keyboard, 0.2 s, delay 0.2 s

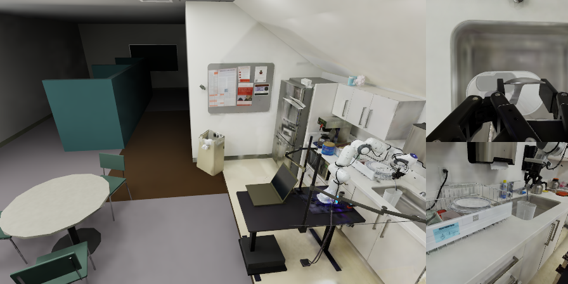R 1912 1339 1940, 6 95 32, 99 -10 10, 46. Camera 1689, 0 43 90, 100 0 0

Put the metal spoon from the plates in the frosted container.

> x40
